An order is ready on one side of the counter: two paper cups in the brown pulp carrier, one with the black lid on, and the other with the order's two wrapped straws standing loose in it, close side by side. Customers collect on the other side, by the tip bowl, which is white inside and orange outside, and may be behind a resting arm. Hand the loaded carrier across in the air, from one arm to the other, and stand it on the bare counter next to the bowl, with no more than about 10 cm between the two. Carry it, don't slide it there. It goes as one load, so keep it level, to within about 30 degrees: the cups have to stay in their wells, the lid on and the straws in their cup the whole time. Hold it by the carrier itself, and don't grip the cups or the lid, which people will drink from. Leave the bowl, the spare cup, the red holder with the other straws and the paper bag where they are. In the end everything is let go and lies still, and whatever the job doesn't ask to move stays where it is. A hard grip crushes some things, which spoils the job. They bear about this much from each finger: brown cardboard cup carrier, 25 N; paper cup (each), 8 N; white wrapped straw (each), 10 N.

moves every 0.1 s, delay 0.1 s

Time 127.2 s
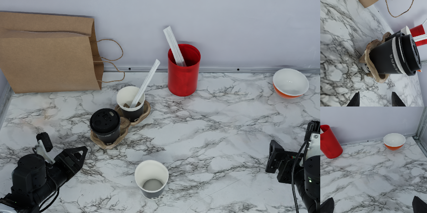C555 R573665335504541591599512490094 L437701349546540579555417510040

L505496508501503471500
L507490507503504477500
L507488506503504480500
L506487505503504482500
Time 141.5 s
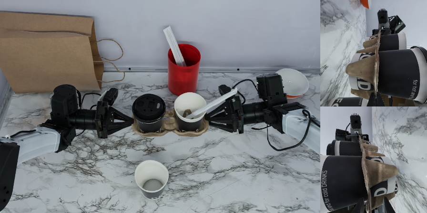C555 R526686365402520497520598497009 L475686366600509498509400501003

R498492501501500500490
R499493502
R499493502
R499492502
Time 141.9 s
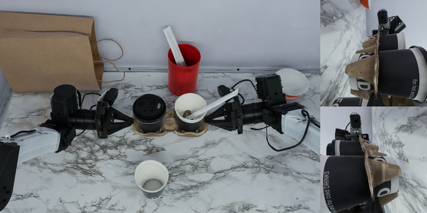C555 R526686365402520497520598497003 L475686366600509498509400501003

R499493502
R499493502
R499493502
R499493502
R500494501
R500496500
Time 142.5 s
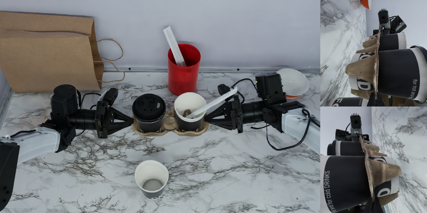C555 R526685366402520497520598497003 L475686366600509499509400501003

R500497500
R500498500
hold
hold
L500500500500500500519
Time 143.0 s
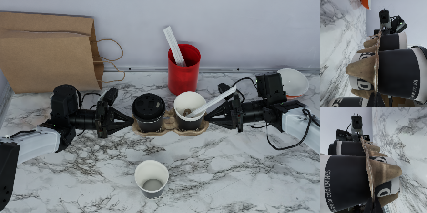C555 R526685366402520497520598497003 L475686366600509499509400501003

L500500500500500500519
L500500500500500500513
hold
hold
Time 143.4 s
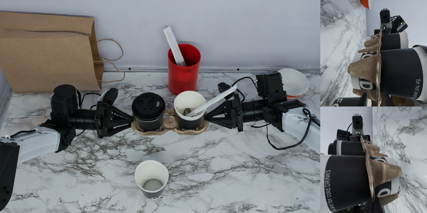C555 R526684366402520497520598498003 L475686366600509499509400501021

hold
L498500500499500500518
L497500500499500500518
R503501499 L491499499500499500512
R506501499 L488499498
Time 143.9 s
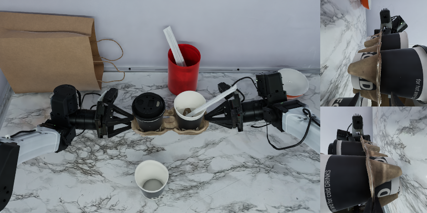C555 R526684366402520497520598498003 L475686366600509499509400501039

R516502499500502501500 L480498496499498500500
R524502498499504501500 L472494495500496500500
R538504498498509501500 L465489490501494500500
R549507501498513501500 L463479487504492500500
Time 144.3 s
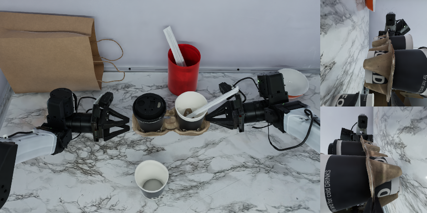C555 R530683364402519500519598500003 L467692364599511503511401509039

R543508503498512500500 L473472489507494499500
R543509506498514500500 L474468489509491499500
R542511506498516500500 L474471489509488499500
R537514503496515500500 L475478488506488500500
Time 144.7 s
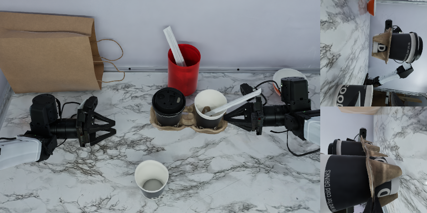C555 R541683364402518510518598499003 L460688360599511510510401508039

R543514507496519499500 L472475490507485500500
R546513511498521499500 L470472491508482500500
R538513508497518499500 L476475492507485500500
R542513510498520499500 L484477498506489499500
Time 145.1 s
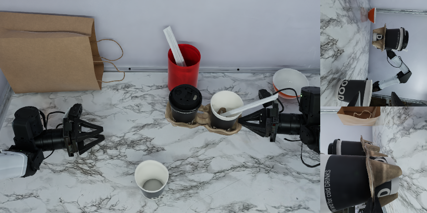C555 R552685364405518524517598495003 L452686355597512523510401509039

R544514511498522499500 L492480505507493499500
R536514507497519499500 L495486504505495500500
R541515509497521499500 L496489502504497500500
R544514511498522499500 L496489502503497500500
